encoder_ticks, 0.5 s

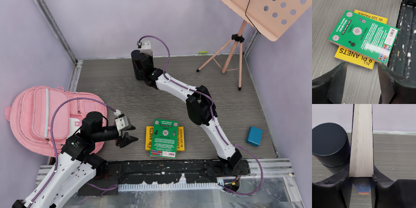R joints 44 137 121 -4 41 12, 542 70 198, 97 2 -26, 2 -100 1, 25. L joints -32 28 32 -33 39 19, 120 119 202, 26 -89 -38, -96 -28 0, 45. Camera -188 6 964, 51 2 -86, -2 -100 -4
2547,3606,3428,2006,2519,2187,25,1689,2363,2416,1672,2489,2264,45

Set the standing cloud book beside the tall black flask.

2541,3633,3420,2038,2518,2187,40,1689,2363,2416,1672,2489,2264,44
